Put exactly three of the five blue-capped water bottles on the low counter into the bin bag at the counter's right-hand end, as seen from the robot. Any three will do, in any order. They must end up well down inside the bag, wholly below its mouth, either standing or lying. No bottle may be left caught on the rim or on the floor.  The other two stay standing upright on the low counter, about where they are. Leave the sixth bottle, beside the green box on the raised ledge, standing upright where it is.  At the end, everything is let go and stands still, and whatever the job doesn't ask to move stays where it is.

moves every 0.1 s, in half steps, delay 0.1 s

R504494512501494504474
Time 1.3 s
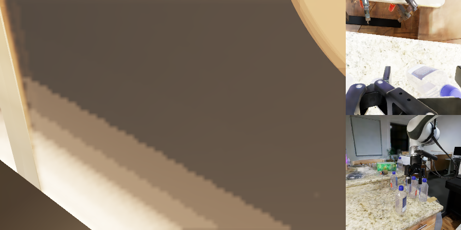C533 R495636485508593464443475422088e587529455

R509488524502488507474
R517476548506470519476
R525466570509456529486
R530458586514442539495
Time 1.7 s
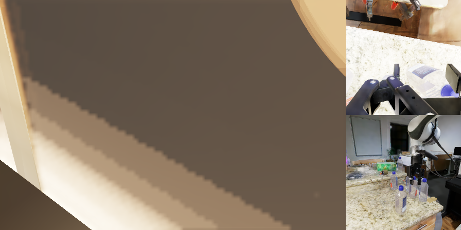C533 R496636488507593465451472417064e588529455

R533456589516434546500
R535462590519426551500
R538470587520422553500
R540480586522418554500
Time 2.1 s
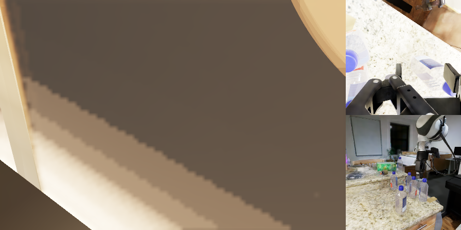C533 R500630502496596471487471405062e595530454

R539486583522416554500
R536494580520418551500
R533500577519422551500
R529508576517430544500
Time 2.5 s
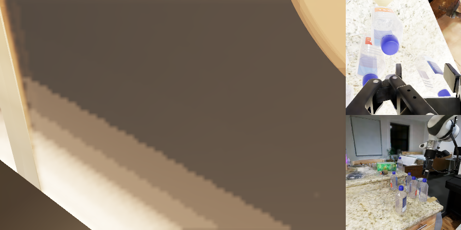C533 R506628516481595474533481407062e603532454

R527512575516438539500
R518512559513454530500
R512510544510468520500
R503506528507480511500
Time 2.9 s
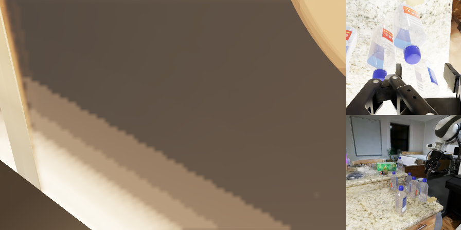C533 R511630526470591473559495420062e607533458

R496502518507488504500
R494500513506492502500
R492500512504494501500
R494500513504496499500
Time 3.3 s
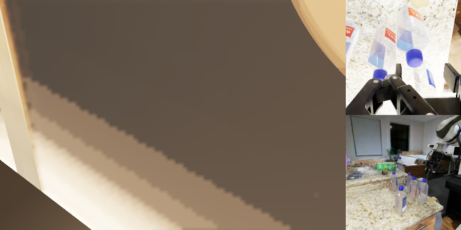C533 R511630527469591472564498423062e608534459

R495500513
R498498512
R499498510
R500498506
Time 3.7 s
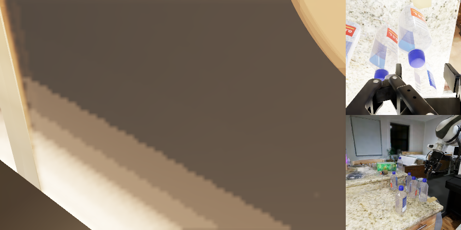C533 R510630528469591473565499424062e607533460

R501498504
hold
hold
hold
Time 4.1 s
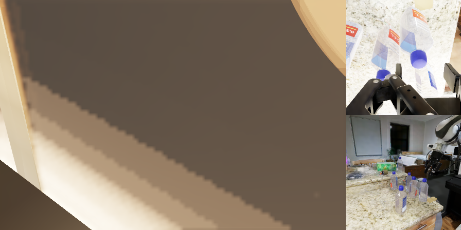C533 R510630529469591474565500424062e607533460

hold
R498508495
R494516492
R488538485
R481556481
R479564476
R479564474
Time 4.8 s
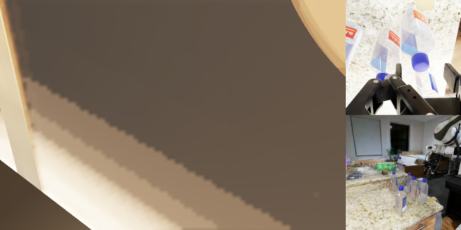C533 R509634528471592474565500424062e605533462

R482550477
R485536482496502505500
R488522485496502507500
R489514488497504508500
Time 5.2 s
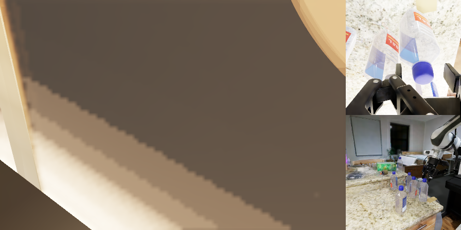C533 R507641526472593474566499425062e602532464

R491508489497504508460
R494504487498504506460
R494504487496502505460
R494502487496502505460
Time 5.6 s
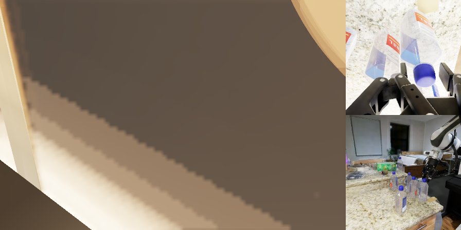C533 R507642526472592475566499425045e601531464

R494502487496502505460
R495502490496502505469
R497502490499502504470
R498502493499502502470
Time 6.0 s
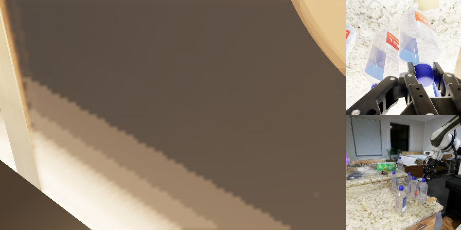C533 R506642525470592474565500424030e601531464

R500502494
R502502494
R502502494
R501502496
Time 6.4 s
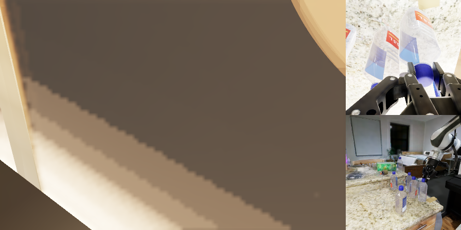C533 R506642525469591474565500424030e602532464

R503502497
hold
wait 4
R502488501
R502474501
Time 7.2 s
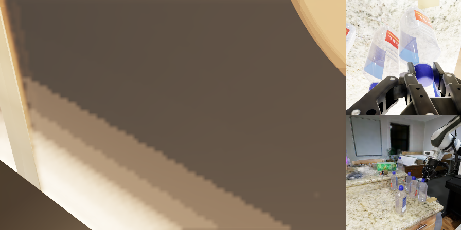C533 R506643524469591474565500424030e602532464

R506442519
R509410537497500497490
R515410592495500496490
R521426642496502494490
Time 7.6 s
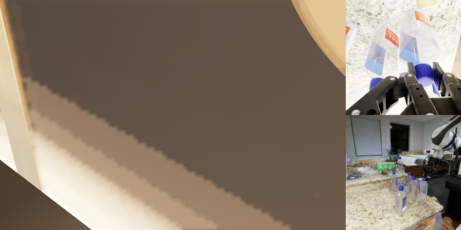C533 R506638526469591472565499424030e602532464

R530454679497500490490
R531480699496496488490
R522508700496494486490
R514526699497494484490
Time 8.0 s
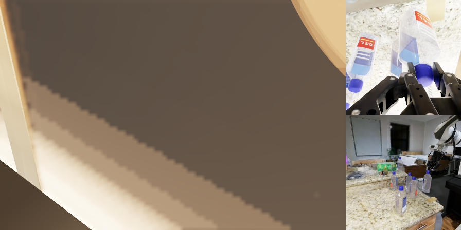C533 R513631547467590471562498422030e593531469

R507572659501492485490
R503612620503490486490
R501646572503490486490
R504660544502492488490
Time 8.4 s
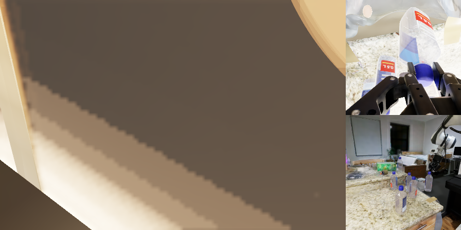C533 R515642566469590469562495422030e568532481

R504662531503494492490
R503660522504494495490
R503660516505494498490
R501658515504494499490
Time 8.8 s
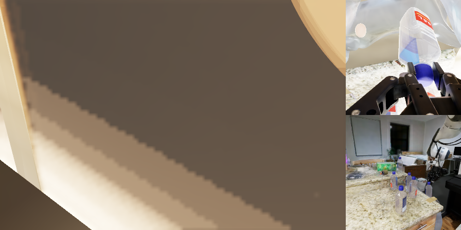C533 R516668567473591468563491423030e550540490

R499658515504494499490
R499658515504494499490
R497656514506494500490
R493654514506494500490
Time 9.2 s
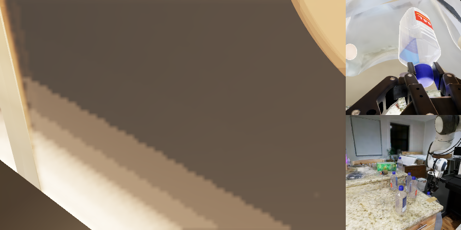C533 R518693565474591468563491423030e539550499

R484646516510494495490
R478642516514492490490
R472632514517492487490
R468624512520492486490e451582526
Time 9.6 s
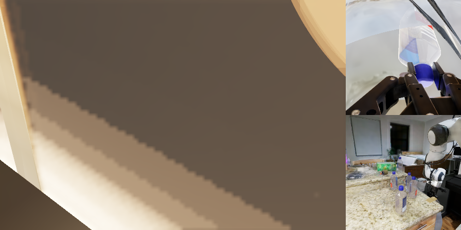C533 R520716561477593471562491422030e531562506

R470604515517492487490e461572522
R471588517516492491490
R474560525512496496490
R475540530509496499490
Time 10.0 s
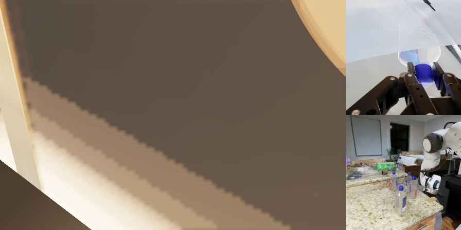C533 R519732558486596476564490424030e525572508

R476522534508498503490
R475510536507498504490e508512520
R474502533505496504525e511506517
R474498531504496506525
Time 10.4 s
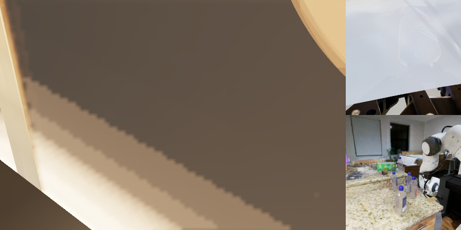C533 R518737558488597478563490423030e524576509

R479496531503496503525
R480494529503494503518
R484496522504494501509
R489498513
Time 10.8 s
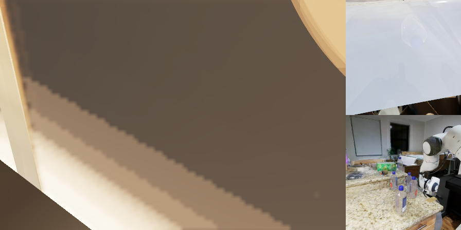C533 R517737561486597479563492423055e525576511

R495502502
hold
R503504499
R504502499
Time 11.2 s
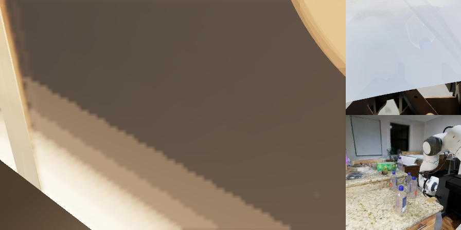C533 R515736562486597479565493424055e525576511

hold
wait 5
R501486503
R502472505
R504430512
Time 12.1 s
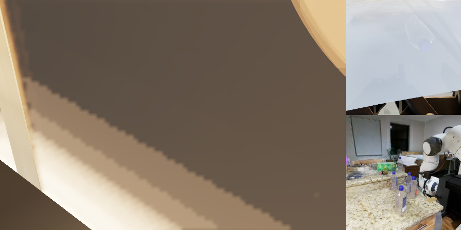C533 R516737562487597479565493424055e525575511

R506390519
R504344518e550386454
R505310510495502502500e566364438
R501292496494504504500
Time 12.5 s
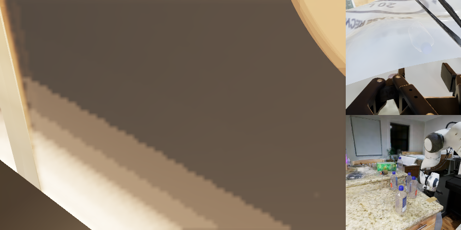C533 R517725569489598482566494425055e528569509

R499286485494504504500
R495288471494504506500
R491294463492504506500
R490298461490504509500
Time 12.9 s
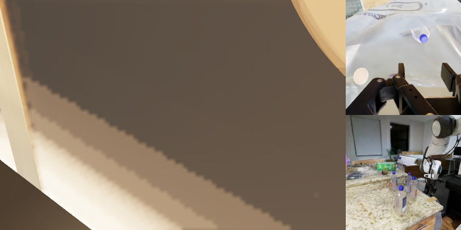C533 R517696575488598482566494425055e538552500

R490302463490504511500
R491304463489504513500
R493306466488504515500
R486304468488502515500
